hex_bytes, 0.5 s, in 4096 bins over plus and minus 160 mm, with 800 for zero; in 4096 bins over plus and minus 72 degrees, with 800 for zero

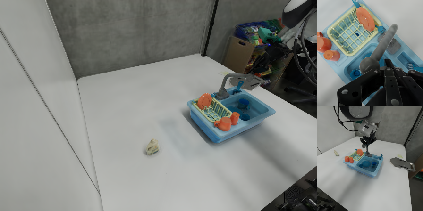R 433 365 648, -40 91 12, 31 1 95, 0. Camera 640, 1 66 75, 100 -2 0

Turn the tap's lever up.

77090F87D9218C8B339CD
